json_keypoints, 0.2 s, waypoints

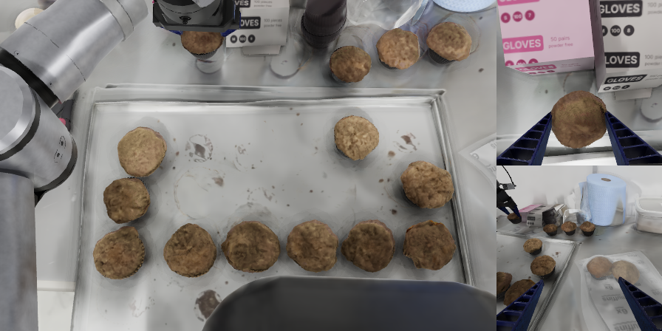R 237 -421 165, 89 35 -29, 36 -93 -4, 103. L 585 117 71, 34 0 -94, -1 -100 0, 68. Camera 136 27 698, 32 1 -95, 3 -100 0
{"right": {"points": [129.9, -463.6, 199.7, 214.8, -363.7, 167.5, 258.8, -478.9, 162.6]}, "left": {"points": [544.2, 116.8, 183.3, 584.7, 72.7, 70.4, 585.8, 160.7, 70.7]}}

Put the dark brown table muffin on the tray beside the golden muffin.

{"left": {"points": [545.1, 118.8, 194.0, 586.1, 75.1, 81.3, 586.9, 161.7, 81.3]}}
